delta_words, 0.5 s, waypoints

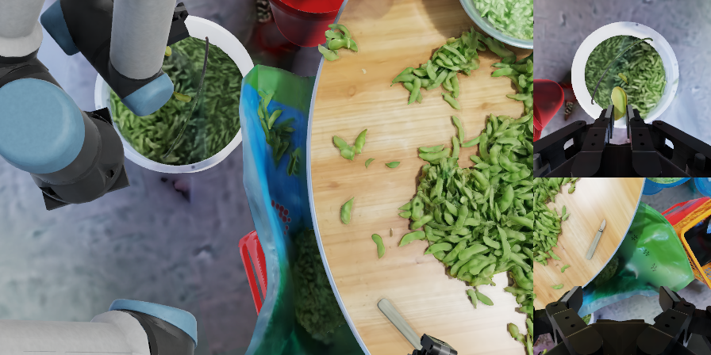R 147 752 -105, 0 100 -1, -39 0 -92, 85. L -202 1191 493, 1 100 0, -90 1 -43, 13. Camera 1061, 0 98 18, 100 0 0

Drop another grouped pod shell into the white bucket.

R right 0 L left 25 down 47 away 11 ccw 2 open 15
